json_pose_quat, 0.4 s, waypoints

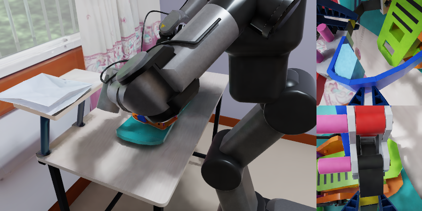R 359 -90 96, -1 66 -75, 89 -34 -31, 19. L 395 29 128, 22 -84 -50, -12 49 -86, 8. Camera -64 816 601, 35 -79 -50, -91 -41 0
{"right": {"position": [0.359, -0.090, 0.096], "rotation": [0.303, -0.799, -0.487, -0.180], "gripper": 0.019}, "left": {"position": [0.395, 0.029, 0.128], "rotation": [0.068, -0.109, 0.860, -0.494], "gripper": 0.008}}

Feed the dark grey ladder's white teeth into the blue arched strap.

{"right": {"position": [0.363, -0.084, 0.102], "rotation": [0.303, -0.798, -0.488, -0.180], "gripper": 0.013}, "left": {"rotation": [0.067, -0.116, 0.860, -0.493], "gripper": 0.007}}
